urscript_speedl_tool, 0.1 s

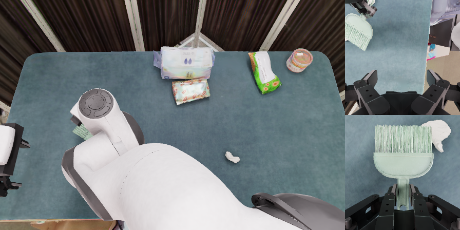R -215 729 224, -19 98 10, 56 2 83, 20. L -359 538 88, 1 100 -2, 4 -2 -100, 85. Camera 843, 0 93 38, 100 -1 0

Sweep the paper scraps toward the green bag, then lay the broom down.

speedl(in_tool([0.055, 0.002, -0.035, -0.03, -0.30, 0.64]), a=5) # right
rq_move(255) # right
speedl(in_tool([0.000, 0.000, 0.000, 0.00, 0.00, 0.00]), a=5) # left
rq_move(0) # left
